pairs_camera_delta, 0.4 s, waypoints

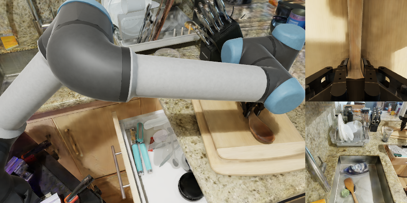R 338 37 732, 0 70 71, 99 -8 7, 25. Camera 782, 0 -70 -72

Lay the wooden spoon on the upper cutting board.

position x=+0 y=+0 z=+0 grip=+14
